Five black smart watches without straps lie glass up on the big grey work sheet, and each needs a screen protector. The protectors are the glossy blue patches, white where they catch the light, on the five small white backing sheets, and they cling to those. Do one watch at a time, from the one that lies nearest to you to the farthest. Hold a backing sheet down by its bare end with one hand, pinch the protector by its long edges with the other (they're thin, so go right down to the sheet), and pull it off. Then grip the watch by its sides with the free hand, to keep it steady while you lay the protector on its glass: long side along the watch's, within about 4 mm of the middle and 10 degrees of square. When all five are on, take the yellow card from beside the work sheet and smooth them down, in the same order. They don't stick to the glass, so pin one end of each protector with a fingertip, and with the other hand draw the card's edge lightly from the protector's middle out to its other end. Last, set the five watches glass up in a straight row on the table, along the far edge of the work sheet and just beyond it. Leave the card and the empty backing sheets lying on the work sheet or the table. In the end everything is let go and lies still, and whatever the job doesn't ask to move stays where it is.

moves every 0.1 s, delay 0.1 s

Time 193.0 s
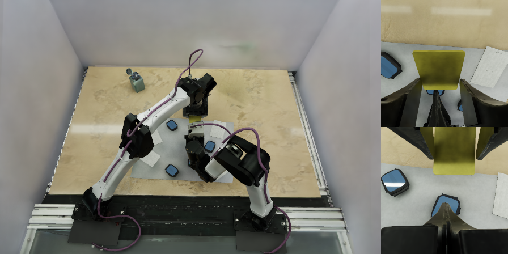C560 R505733377490521597599500510000 L508722392503593538600496502053

R501488500496500495500 L503496512504501497490
R499471500497500496500 L503497524506502495490
R496450502500499499500 L503498535508502492490
R490443505503498501500 L495495528504502494490
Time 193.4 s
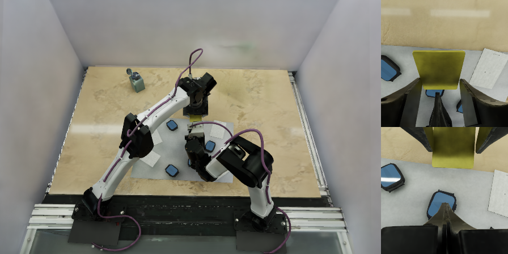C560 R506732376491525596599496510000 L508721394505592540600495501053

R487449505503497501500 L489493515500501496490
R490477501502498500500 L493491489495501499490
R496500497501499499500 L501488468491500500490
R499514496500500499500 L506492458493501501490
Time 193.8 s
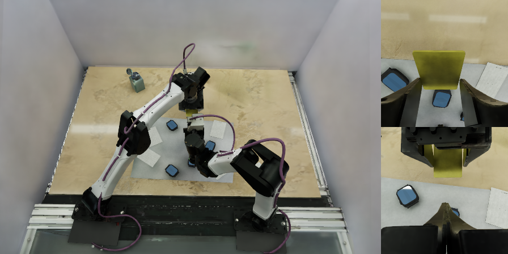C560 R503720377489520597599500511000 L503720400505591541600493503053

R502524495500501500500 L512499454497501501490
R503527495 L511511463498501501490
R502523495500501501500 L510516479500499500490
R500512498 L509521497501498500490
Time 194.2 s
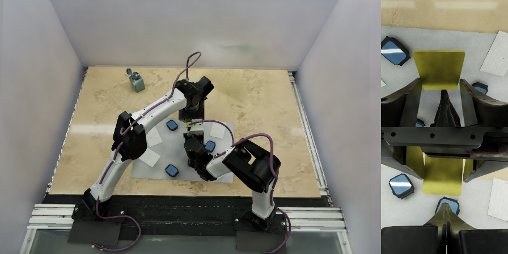C560 R504728375490522597599498510000 L504721385501594535600499500053

R498504499502501503500 L503527502500497501490
R498500500502501503500 L502523504500497501490
R498500500 L502522502
R499501500 L503518502
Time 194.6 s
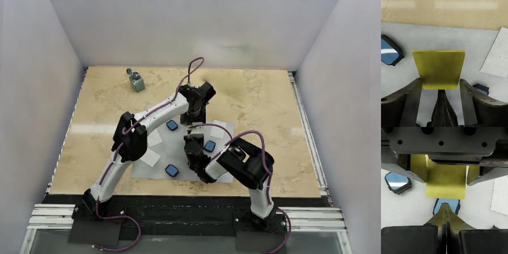C560 R504731375491521597600499510000 L505725384500594535600499501053

R500502499 L502518502
L502515502
L501515501
L502514501
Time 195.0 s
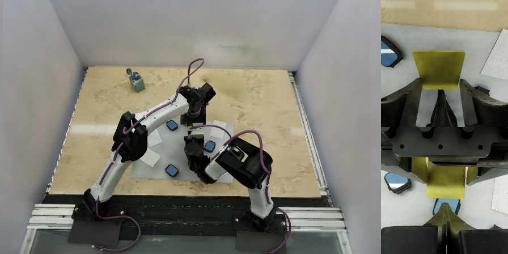C560 R504732375491521597600500509000 L505726384500594535600499501053

L501514501
L502512501
L501512501
L501512500
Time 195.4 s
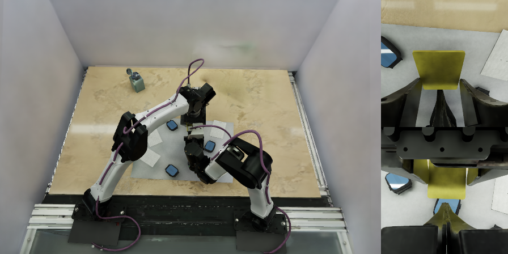C560 R504732374491521597600500509000 L505726384501593535600499501053

L500512500
L500511500
L499509499
L499505499
